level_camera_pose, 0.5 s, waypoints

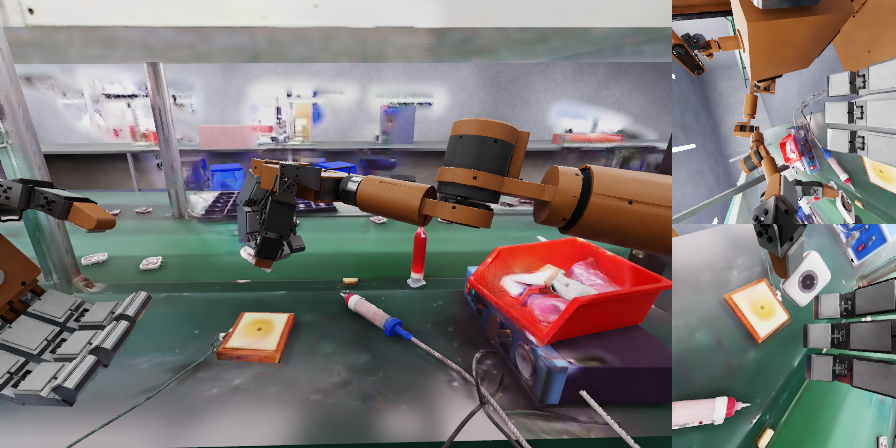R -113 223 456, -18 93 -32, 2 -32 -95, 37, tips -133 -52 132, -145 -104 130, -110 -122 127, -88 -147 114. L -238 142 287, 94 -32 -11, 22 83 -51, 68, tips -131 54 134, -162 133 129, -136 159 128, -111 184 116. Base. Camera 364, 0 35 94, 100 0 0
R472556364482593468502468405037t500500500i500500500m500500500r500500500 L441535322594468489522583449068t500500500i500500500m500500500r500500500 B500500500

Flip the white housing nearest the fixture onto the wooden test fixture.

R470566366515598489496489401035t500501501 L441535322594468489522583448068
